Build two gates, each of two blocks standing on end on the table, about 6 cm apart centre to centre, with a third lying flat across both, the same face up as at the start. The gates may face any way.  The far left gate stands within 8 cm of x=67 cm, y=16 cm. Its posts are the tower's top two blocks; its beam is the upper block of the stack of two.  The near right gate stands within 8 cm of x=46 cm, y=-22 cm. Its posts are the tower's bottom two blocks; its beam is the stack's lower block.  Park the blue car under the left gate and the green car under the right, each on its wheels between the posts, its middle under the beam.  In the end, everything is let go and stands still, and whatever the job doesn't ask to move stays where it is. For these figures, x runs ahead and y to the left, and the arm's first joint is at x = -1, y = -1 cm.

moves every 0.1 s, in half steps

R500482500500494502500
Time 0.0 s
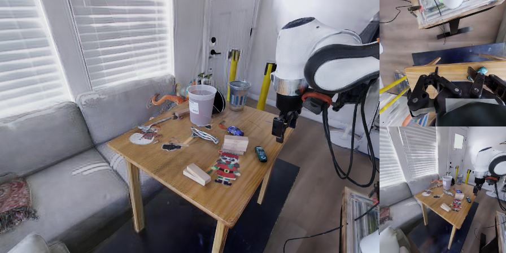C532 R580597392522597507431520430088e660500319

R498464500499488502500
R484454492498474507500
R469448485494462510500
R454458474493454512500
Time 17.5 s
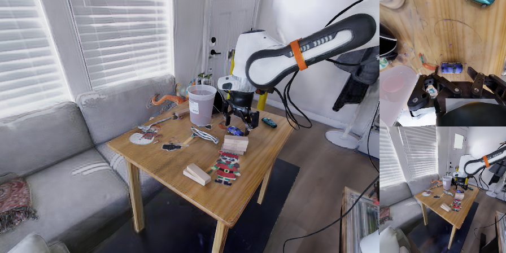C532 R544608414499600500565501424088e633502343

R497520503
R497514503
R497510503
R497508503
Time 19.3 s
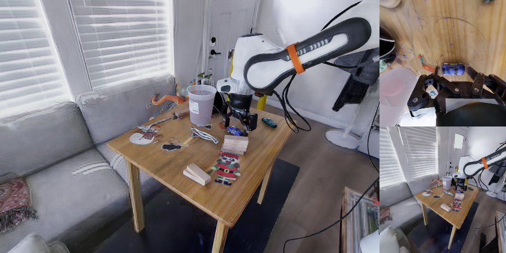C532 R543610414500600501564501423088e631502344

hold
hold
R502500500500500498460
R502500500500500498460
R502500500500500498460
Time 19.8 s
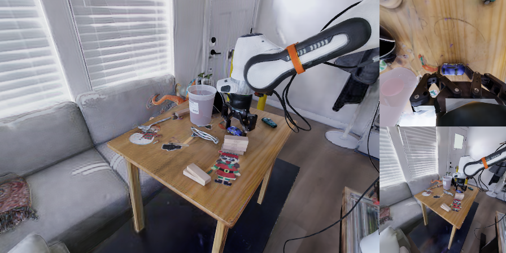C532 R543610414500600501564501423071e631502344

R502500500498500499460
R500500498498500500460
R500502500500500500460
R500502498500500500460
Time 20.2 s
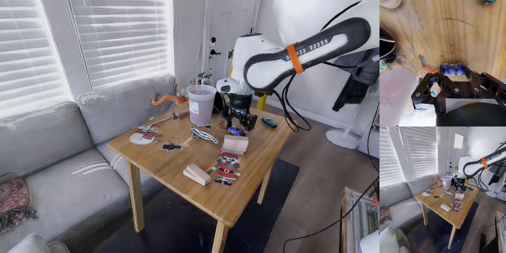C532 R543610414500600501564500423067e631502344

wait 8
R500480498
R500460500500504500490
R475432490500516500490
R452408481500528502490
R431412470500532502490
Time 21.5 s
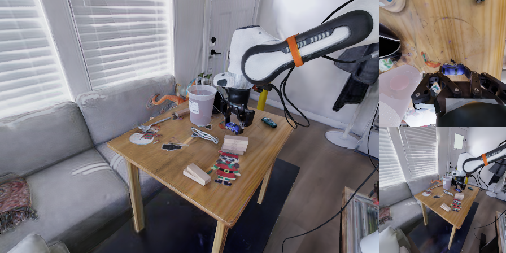C532 R539603413501600500557500418067e631503344

R419428465500532502490
R412448462500532502490
R434470475500524500490
R431484478498524500490
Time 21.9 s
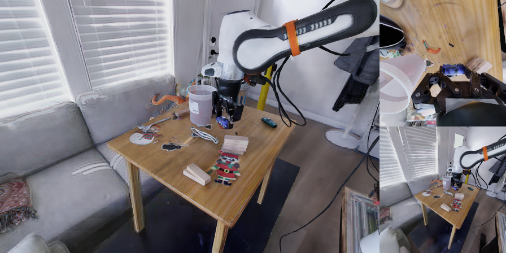C532 R529595407500600501545501411067e627503343

R424488478498526499490
R413486472498530500490
R428486477498522500490
R421490474498522500490
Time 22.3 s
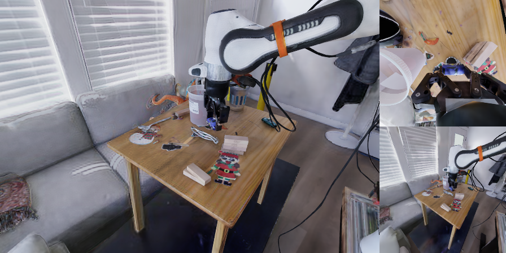C532 R519595403501600502534501406067e621506344

R419492473498526500490
R408492469499530502490
R401498465499532502490
R396504462498532500490
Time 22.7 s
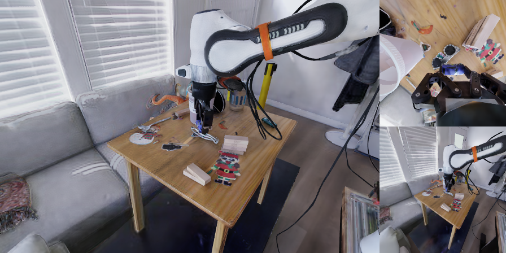C532 R508595399500600502520502402067e614509345

R410504469496528501490
R410510471498528500490
R411514473498528500490
R415518474498528500490
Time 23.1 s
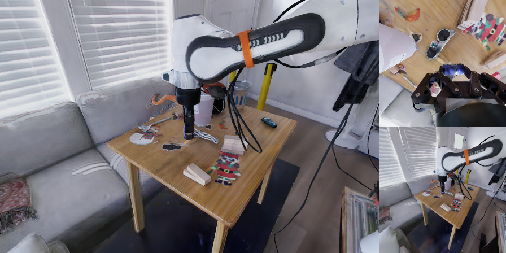C532 R496598394501600501506501400067e605515346

R419522475499526502490
R433526480499522502490
R447528484499518502490
R463516491499512502490
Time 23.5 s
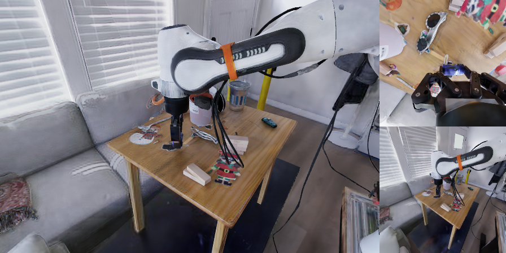C532 R488604391502600501496501400067e599520347

R474514494499510502490
R479512497499506504490
R483512498499506504490
R483512498
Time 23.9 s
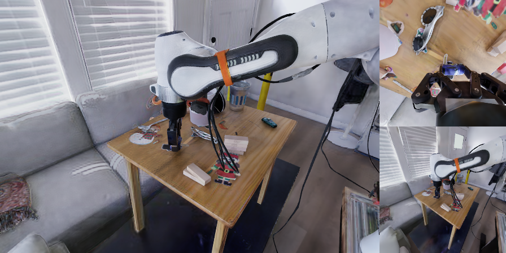C532 R487607390502600501492501400067e597522347

R485512498
R485512498
R487508497
R489510497
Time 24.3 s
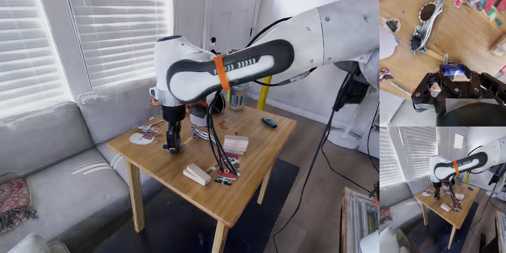C532 R487610391503600501492501400067e596523348

R491510496
R491506496
R491504496
R493504496
R493504496
R493504496
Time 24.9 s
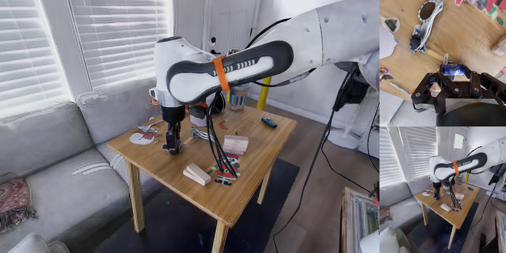C532 R486610391502600501492501400067e596523348

R493504496
R495504497
R499504496
R501504496
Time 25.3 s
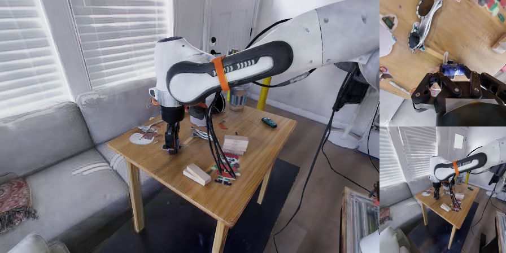C532 R485610391500600500491500400067e596523347

R503504497
R503504497
R503504497
R503504497
R503504497
R503504497500498500518
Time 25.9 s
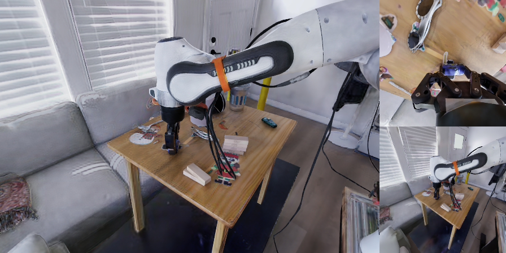C532 R485610390500600500491500400067e596523347

R503504497500498500518
R503504497500498500518
R504500499502498500513
R502492501
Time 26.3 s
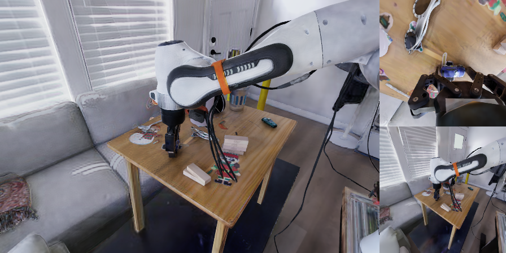C532 R485612390500600500491500400085e596523347

R501488504
R503488503
R503490503
R503492503
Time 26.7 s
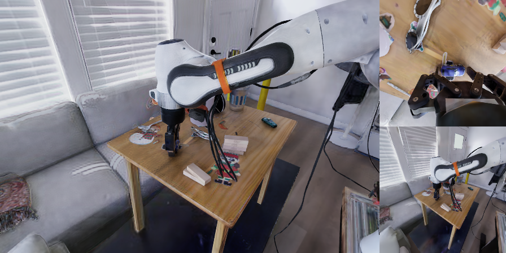C532 R485611390500600501491501400085e596522347

R502494501
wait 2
R504502501
R504502501
R504484501
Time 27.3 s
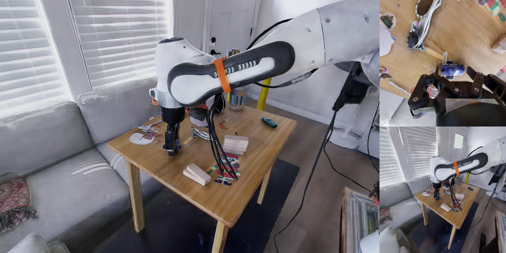C532 R485610390499600501492501400085e596522347

R504464501499500496500
R516432500498502484500
R525406500498504474500
R549400500497506464500
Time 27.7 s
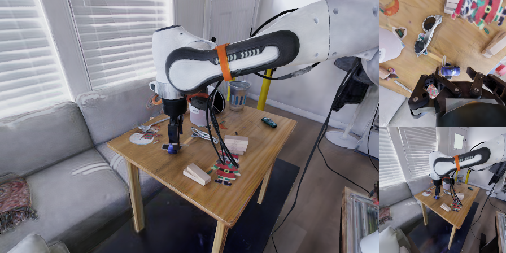C532 R491601389509600499492500400085e596522347

R564410500496508458500
R569436503498508457500
R567458506498508459500
R553476507500508465500
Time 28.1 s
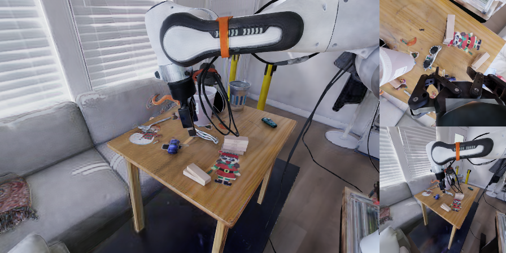C532 R505588388530595497491499400085e594524348

R555482505498508468500
R561484503498508466500
R557484504499508469500
R554492503499506471500
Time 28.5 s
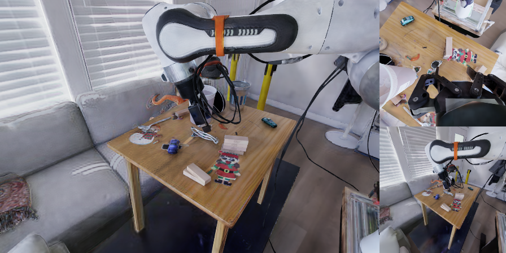C532 R516585388546588494488499401085e592527349

R547500505498506476500
R542506504499504478500
R534508504500504482500
R526508504499502486500
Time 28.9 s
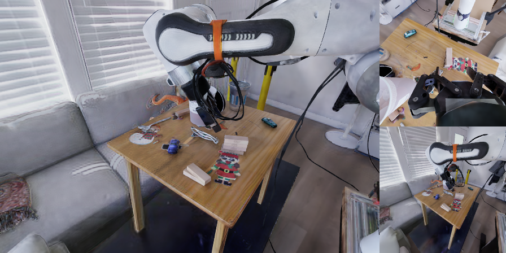C532 R524584387556582492486500401085e591528349

R519514503500502490500
R515518502500502492500
R513522503500502494500
R513522501499502494500
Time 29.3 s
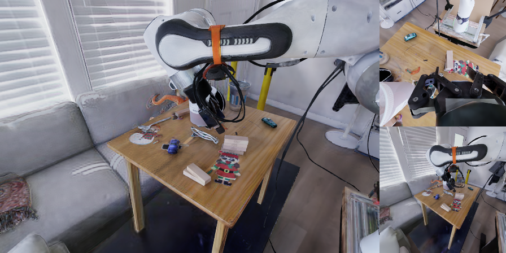C532 R527586387560580491486500401085e591528349

R513520501
R513520501501502496500
R509514502
R502510501
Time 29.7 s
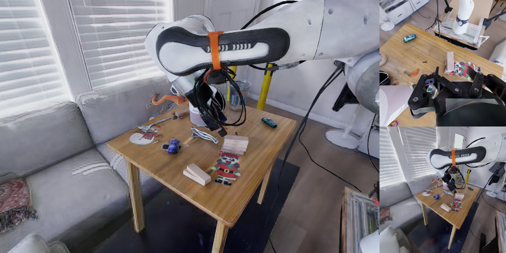C532 R528588387562578491486500401085e591528349

R498506500
R496504501
R496504501
R496504501
R496504501
R496504501
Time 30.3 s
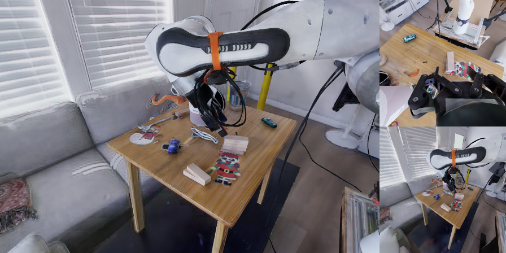C532 R529588387562578491486500401085e591528349

hold
hold
hold
hold
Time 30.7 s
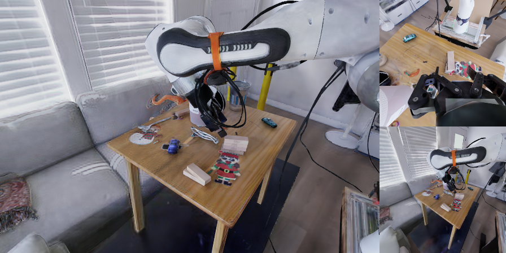C532 R528588387561578491485501401085e591528349

hold
hold
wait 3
R508510500498500500461
R516520498498500500461
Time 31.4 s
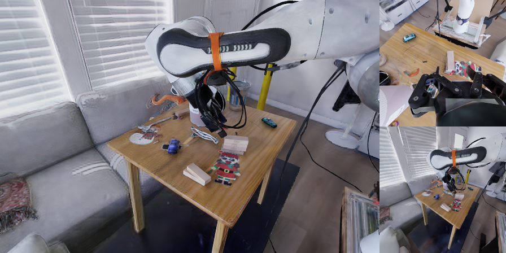C532 R528589387561579491485501401077e592527349

R516518498498500500464
R520520497500502500474
R522518497500502500483
R522516497500502500493
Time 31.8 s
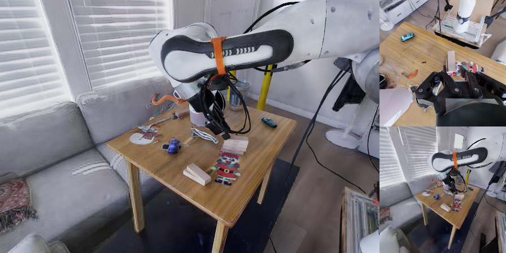C532 R530592387561579491485501401046e594525348

R519516495
R517514496
R516514496
R516512498
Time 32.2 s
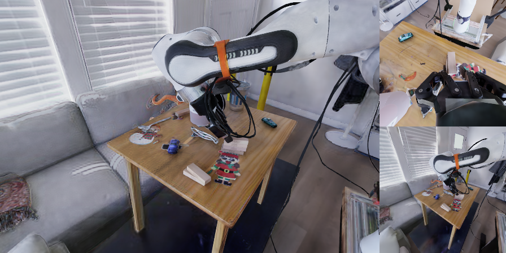C532 R532595387561578491485501401046e596523348

R514512499
R512508499
R508504500
R504500501
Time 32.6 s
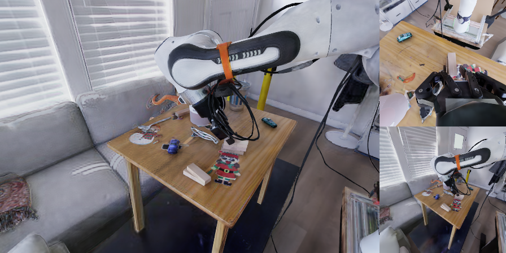C532 R534596386561578491485500401046e597522347

hold
hold
hold
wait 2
R500500500500500500460
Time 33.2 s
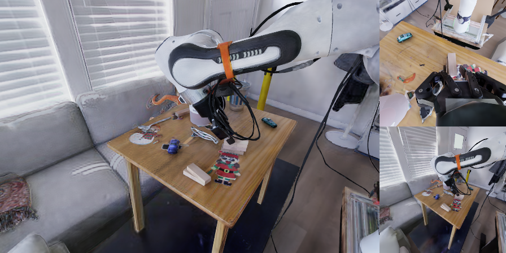C532 R534596386561578491485501401045e597521347

R500500500500500500460
R500500500500500500460
R500500500500500500466
R500500500500500500475
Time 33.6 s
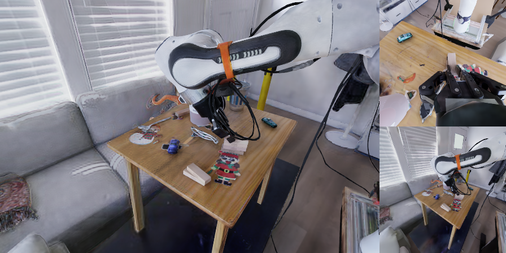C532 R534596386561578491485501401024e597521347

R500500500500500500476
R500500500500500500476
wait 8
R498480500500500506490
R496460501501498514490
R478450501503498530490
R461446501504498542490
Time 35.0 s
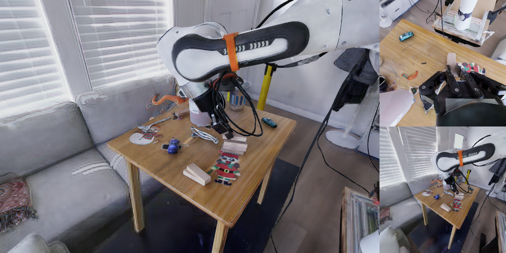C532 R531592388555584493485502401024e600519347

R446454499504498550490
R439464495503498553490
R435478494503498553490
R433486494501498553490
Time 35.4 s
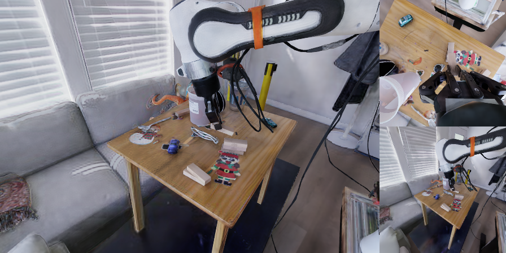C532 R521585389530595499487503401024e609511344

R433492494501498553490
R433494494501498553490
R433494496501496553490
R433496496501496553490
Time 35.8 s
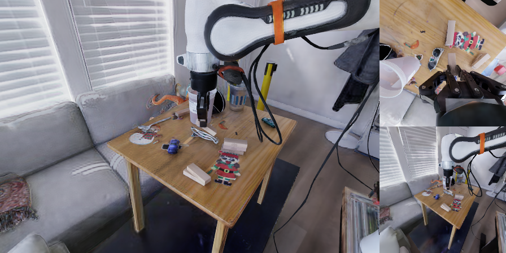C532 R508584390502600503486503401024e617507342

R434496498501494553490
R434498500501494553490
R434498500501492553490
R435500502501492553490
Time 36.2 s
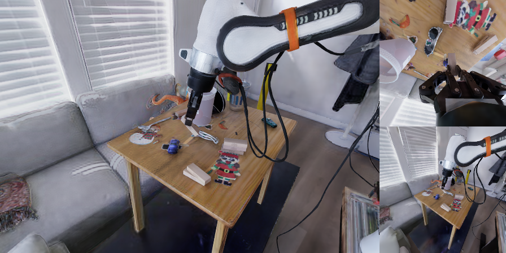C532 R496583390474596505487501401024e623504340

R435500504503492553490
R434502506503494553490
R434504508504494550490
R436506510504494549490
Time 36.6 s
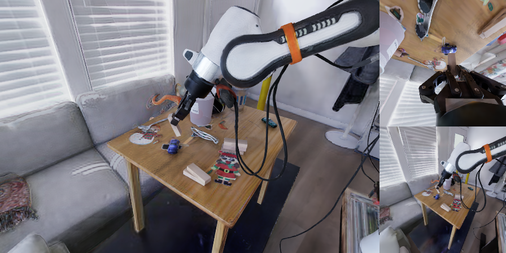C532 R485582390448585506489500401024e624504340

R439510511505494544490
R440516515506494542490
R447524517507496535490
R451530520506496532490
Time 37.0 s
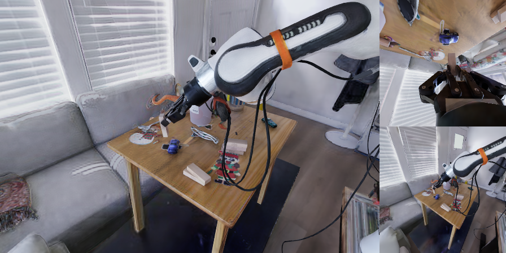C532 R477583389430571506490499400024e622505340

R468534518506496523490
R478534518505496519490
R486532518503496514490
R488530517503496512490
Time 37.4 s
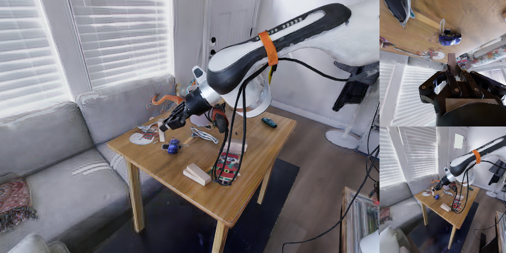C532 R476588389424564506491499400024e619506341

R490528517504498507490
R490528517503498505490
R489530515
R489530513
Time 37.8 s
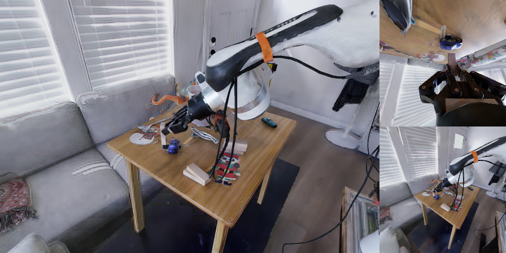C532 R477591390423563506491499400024e618506342

R489524513
R489522515
R489522515
R489522515
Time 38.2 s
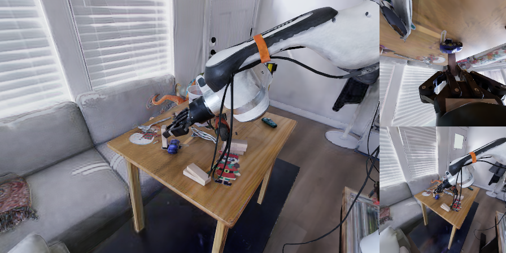C532 R478594390422563506492499400024e618507343

R491524513
R491526513
R489520513
R487514514
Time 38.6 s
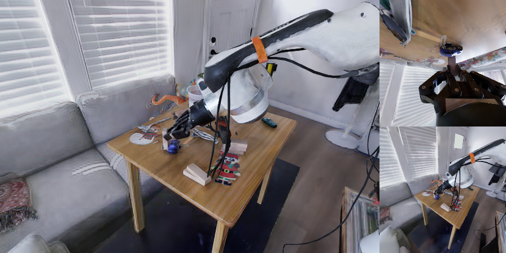C532 R479596390422563506492499400024e617507343

R487510514
R485508514
R485506514
R485506514
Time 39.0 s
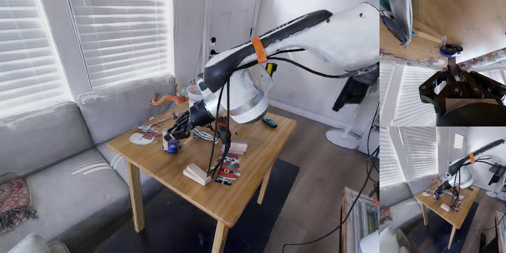C532 R479596390422563506492500400024e617507343

R485506514
R486504512
R489502507
R495500503
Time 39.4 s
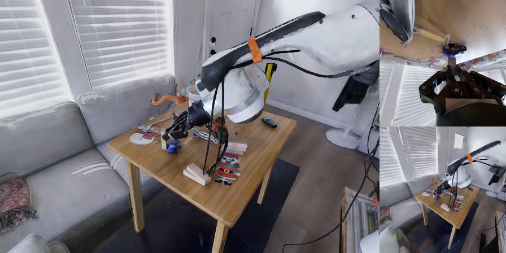C532 R477597391422562506492500400024e615508345

hold
hold
hold
R503500497
R503500497
R503500497
R503500497
R503500497
R503500497
R503500497
hold
R503500497
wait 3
R503500497500500500522
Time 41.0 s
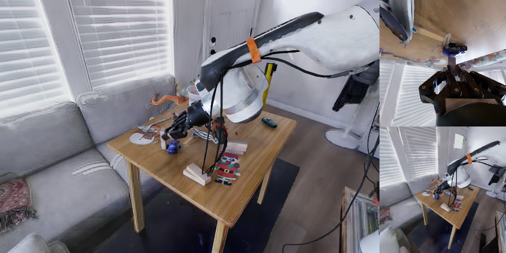C532 R477597392422562506492500400024e615509345

R503500497500500500522
R503500497500500500522
R502498500500500500515
R500496500500500500506
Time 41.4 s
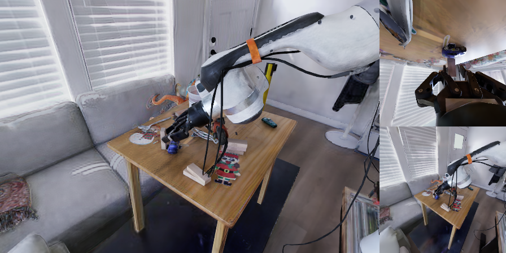C532 R477598391422562506492500400046e615509345

R500496502
hold
hold
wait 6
R516486498
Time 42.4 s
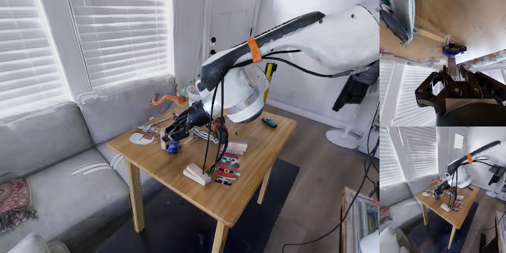C532 R477597391422562506492500400046e616508344

R532474496
R558460494
R578452491500500498500
R587452486
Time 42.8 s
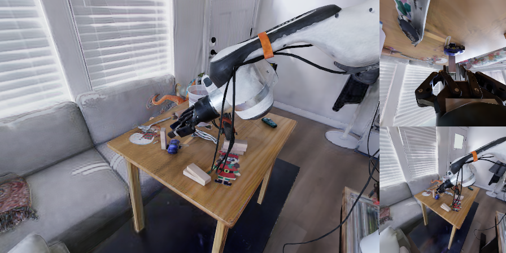C532 R483592392422562508491502400046e621505342

R577464487495498487500
R560478485493498481500
R550490487493498471500
R539500490493500473500
